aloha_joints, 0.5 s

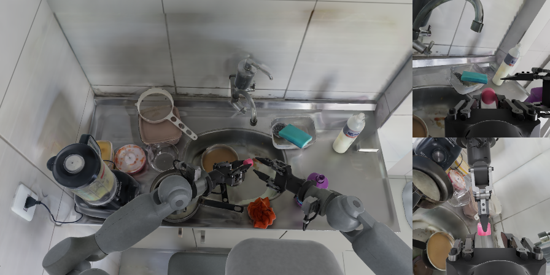R joints -64 21 14 125 1 0 -23, 454 -79 372, 57 74 -36, 60 -7 79, 47. L joints 31 -44 18 -120 -84 32 -20, 464 -46 358, 54 -74 -40, -60 -67 44, 26. Camera 29 55 1435, 44 3 -90, 4 -100 -1
[0.541, -0.770, 0.307, -2.096, -1.473, 0.557, -0.342, 0.29, -1.113, 0.361, 0.238, 2.189, 0.019, 0.006, -0.406, 0.53]

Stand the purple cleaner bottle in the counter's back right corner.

[0.274, -0.741, 0.452, -2.087, -1.603, 0.695, -0.392, 0.00, -1.607, 0.305, 0.558, 2.374, 0.276, -0.213, -0.066, 0.98]
